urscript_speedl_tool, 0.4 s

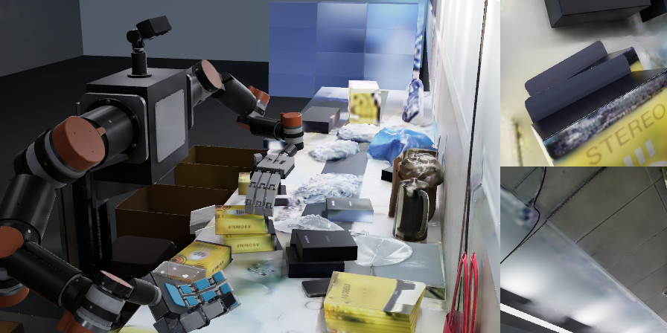R -52 666 1216, 87 -47 12, 3 -19 -98, 140, tips -102 -35 149, -164 -201 127, -133 -216 126, -105 -236 123. L 35 766 2035, -3 100 0, 16 1 -99, 141, tips -106 38 147, -156 203 128, -125 218 129, -93 232 128. Camera 908, 0 30 95, 100 0 0

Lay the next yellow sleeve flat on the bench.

speedl(in_tool([0.000, 0.000, 0.000, 0.00, 0.00, 0.00]), a=5) # right
rq_move(1) # right
set_thumb([0.000, 0.000, 0.000]) # right
set_index([0.000, 0.000, 0.000]) # right
set_middle([0.000, 0.000, 0.000]) # right
set_ring([0.000, 0.000, 0.000]) # right
speedl(in_tool([0.008, -0.001, 0.004, 0.00, 0.05, 0.02]), a=5) # left
rq_move(6) # left
set_thumb([0.000, 0.000, 0.000]) # left
set_index([0.000, 0.000, 0.000]) # left
set_middle([0.000, 0.000, 0.000]) # left
set_ring([0.000, 0.000, 0.000]) # left
